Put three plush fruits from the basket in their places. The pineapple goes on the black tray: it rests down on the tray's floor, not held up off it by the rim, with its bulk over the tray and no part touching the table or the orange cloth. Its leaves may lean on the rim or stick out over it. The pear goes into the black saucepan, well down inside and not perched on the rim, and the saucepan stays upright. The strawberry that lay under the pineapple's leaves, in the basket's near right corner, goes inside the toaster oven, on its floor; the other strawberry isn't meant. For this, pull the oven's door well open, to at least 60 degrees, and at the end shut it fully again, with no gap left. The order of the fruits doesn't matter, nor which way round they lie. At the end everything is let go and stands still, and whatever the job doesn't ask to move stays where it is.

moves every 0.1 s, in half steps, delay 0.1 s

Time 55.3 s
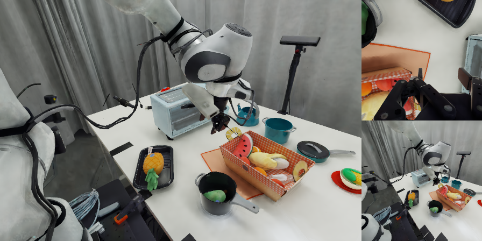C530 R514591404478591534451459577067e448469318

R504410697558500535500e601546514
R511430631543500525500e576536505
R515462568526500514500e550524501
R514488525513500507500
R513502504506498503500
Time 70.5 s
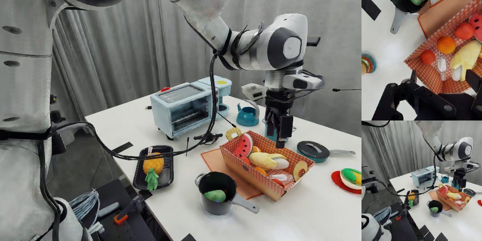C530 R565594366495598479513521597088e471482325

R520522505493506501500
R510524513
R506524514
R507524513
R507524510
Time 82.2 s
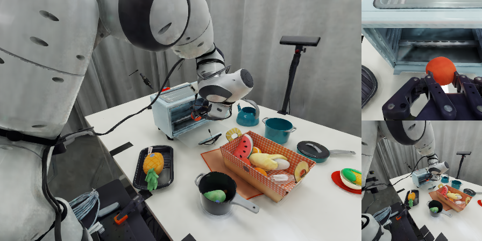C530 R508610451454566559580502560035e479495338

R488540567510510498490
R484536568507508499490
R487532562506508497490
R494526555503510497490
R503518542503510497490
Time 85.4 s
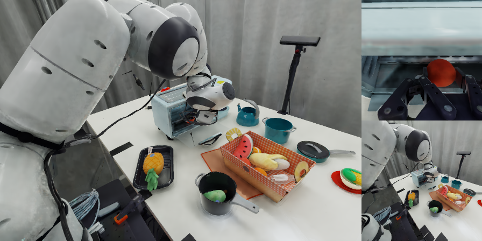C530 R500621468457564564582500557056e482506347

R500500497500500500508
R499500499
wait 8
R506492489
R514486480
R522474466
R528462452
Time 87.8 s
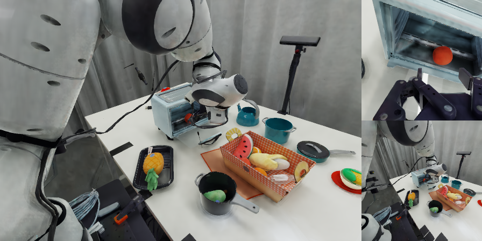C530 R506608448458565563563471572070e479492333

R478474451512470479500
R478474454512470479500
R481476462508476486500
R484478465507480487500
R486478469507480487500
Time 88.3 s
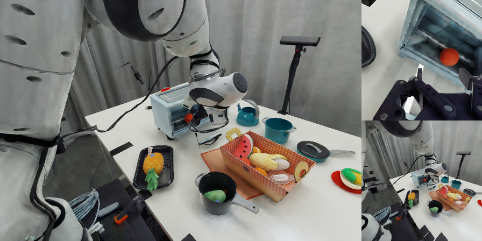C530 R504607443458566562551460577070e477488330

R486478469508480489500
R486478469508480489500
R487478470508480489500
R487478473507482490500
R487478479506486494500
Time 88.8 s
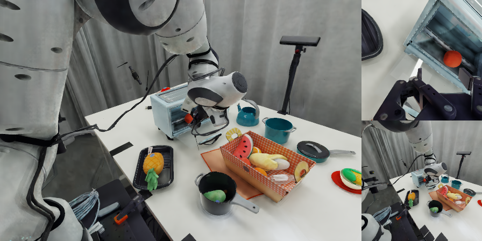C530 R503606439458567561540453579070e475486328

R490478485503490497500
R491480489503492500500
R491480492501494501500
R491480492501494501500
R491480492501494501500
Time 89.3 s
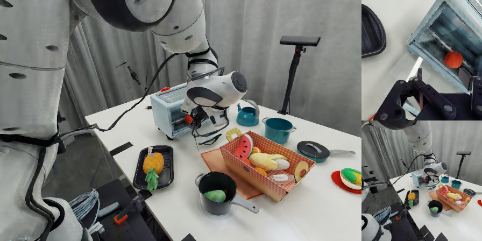C530 R502606438458567561537452579070e474485327

R494484492
R499488493
R499496496
hold
R499504499
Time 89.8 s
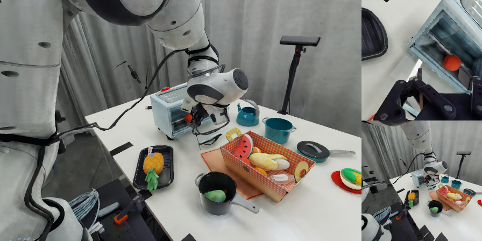C530 R502603437456567560536451580070e473484326

R500504500
R501504501
R503502500
R503502500
R503502500
R501502501
R503502503
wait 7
R497498489507488490519
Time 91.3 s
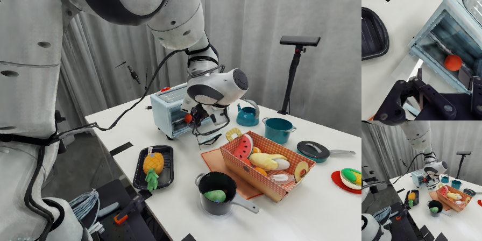C530 R501603436456567560535451580070e473484326

R493496470514478480519
R488496455518468470516
R485494438521464467507
R481496431521464464500
R479498432521462464500
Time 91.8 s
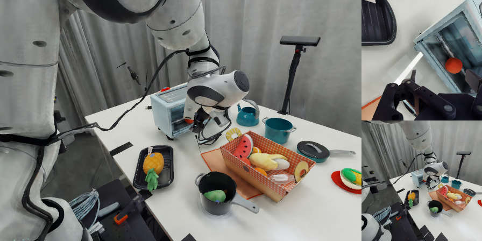C530 R501604431456568559511439578088e472483324

R479506438521462464500
R482512446522464463500
R487524456522464463500
R493532465524464462500
R498548470521468464500
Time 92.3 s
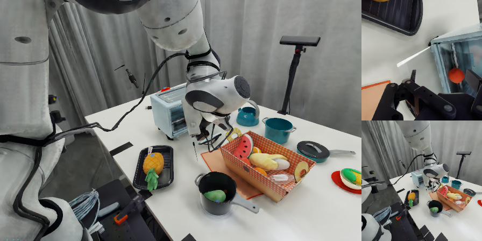C530 R499607423456569557481430569088e472481321

R501562479519472466500
R501582487514482477500
R501594496511492486500
R490588516507498493500
R481578537504502496500
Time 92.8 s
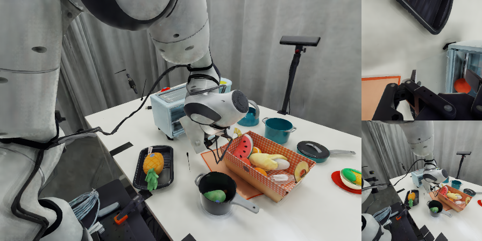C530 R498621419457571556460429559088e478486322

R481552551504504496500
R482530555504504496500
R492496543503504494500
R503470525503504494500
R509444514503506494500
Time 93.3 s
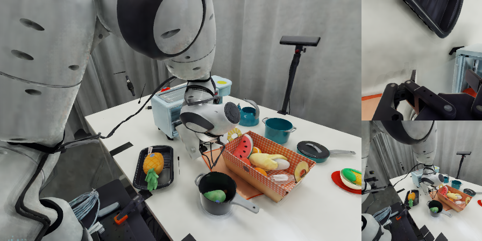C530 R494627424456570557460428557088e483492324

R509424508501506496500
R499404510500506497500
R489386514
R480376523506504503500
R472374529511504506500
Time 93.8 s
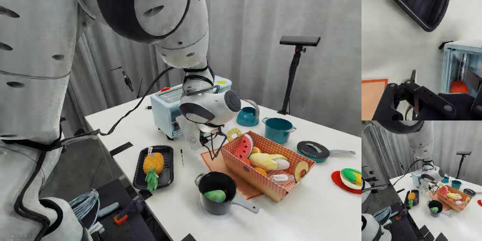C530 R495615428458570558460428557088e477486323

R465382533516504510500
R464394532517504511500
R462408533517502511500
R461418534519502513500
R458428540517502511500
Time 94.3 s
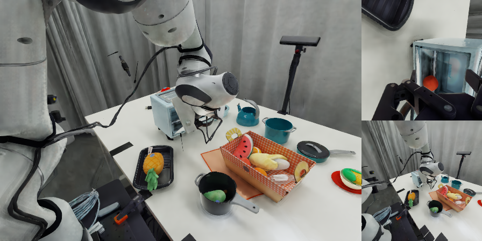C530 R490598435454561564465421550088e470480321

R455434549517502511500
R454444553513500507500
R454452553510500504500
R465464539506500503500
R471474536
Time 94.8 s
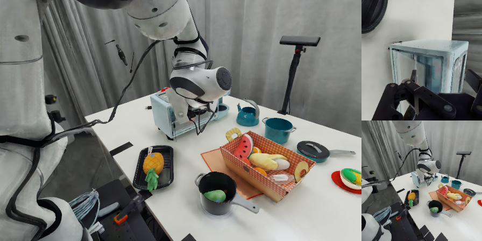C530 R483590443451555568468416544088e468479321

R475480534
R482482527
R485486527500506500500
R488488524500506500500
R490490524500508500500
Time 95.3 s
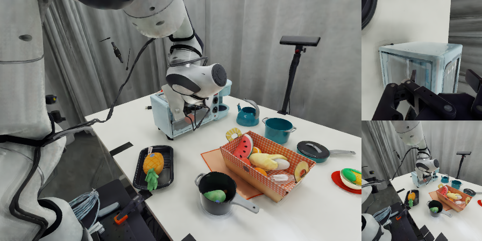C530 R480588446450554567468416543088e467479323

R493492521500508500500
R493494521500508500500
R495494520500508500500
R495496523500508500500
R495496523499508499500
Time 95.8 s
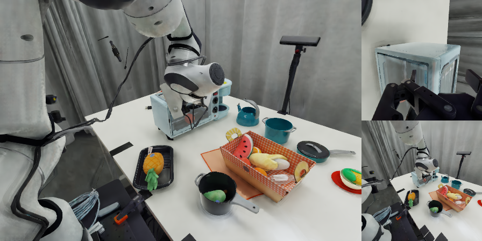C530 R479587448449554568468416543088e467479323

R493496524499508499500
R493496524500508500500
R495496526500506500500
R495498526500506500500
R497498523500508500500
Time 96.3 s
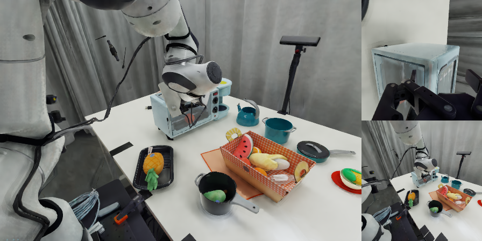C530 R477587450450554567468416543088e466479324

R500500520500508500500
R502500518501508499500
R500500517501508499500
R500500517501508499500
R500500517501508499500
R499500516
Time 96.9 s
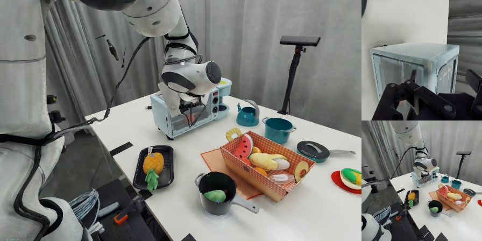C530 R477587450450554568468416544088e466479324

R499500516
R497498514
R515492493
R534484469
R542480460
R556472443
R561466431
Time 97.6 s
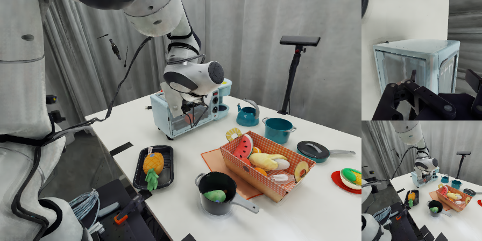C530 R481586449452554569470416545088e466478323

R561464423
R547472432
R540474439
R532478447497496497500
R526480453496496499500
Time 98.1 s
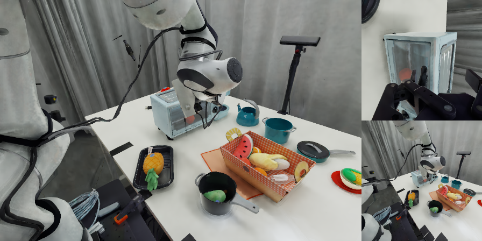C530 R493581439453553571470415544088e465476318

R526480459
R524480464
R519480469
R515482470
R514484472
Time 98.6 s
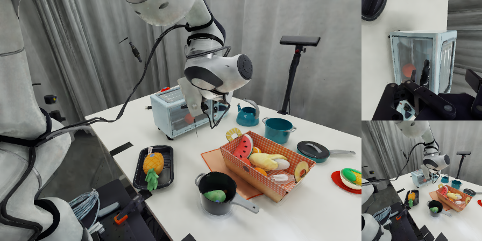C530 R498579436453553570470415544088e464475317

R514484472
R514484472
R511486474
R507488476
R503490480
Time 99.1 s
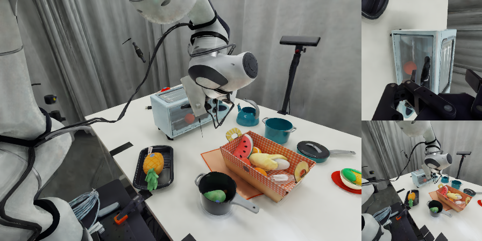C530 R500578434453553570470415544088e464475316

R500490480
R498490482
R498490482
R500492483
R498496487
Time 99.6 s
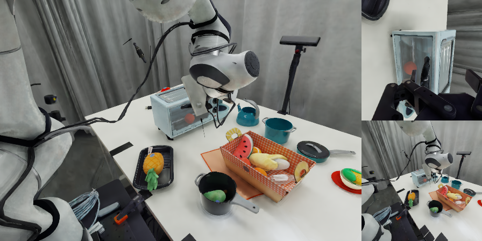C530 R501577433452553570470415544088e463475316

R497500492
R494504494
R496506496
R497506497
hold
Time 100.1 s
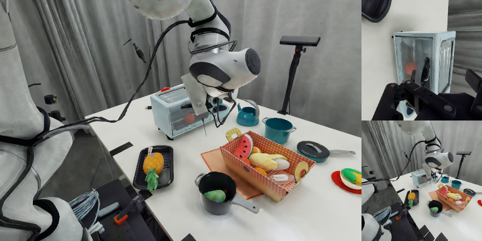C530 R500577431452554569470416545088e462474316

hold
hold
hold
hold
hold
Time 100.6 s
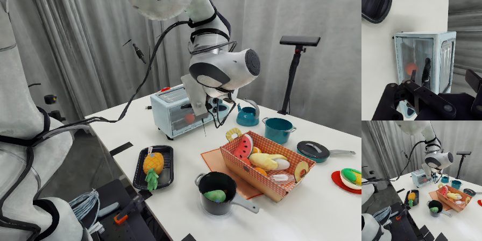C530 R500577431452554569470416545088e462474316

hold
hold
hold
hold
hold
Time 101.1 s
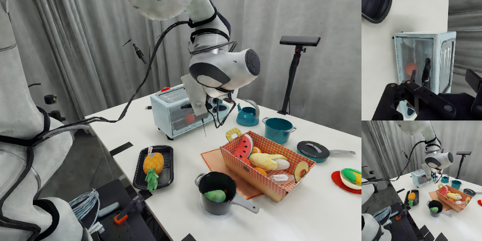C530 R500577431452554569470416545088e462474316

hold
hold
hold
hold
hold
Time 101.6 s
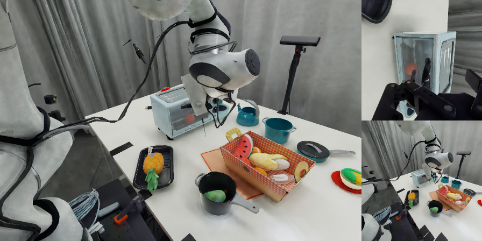C530 R500577431452554569470416545088e462474316

done
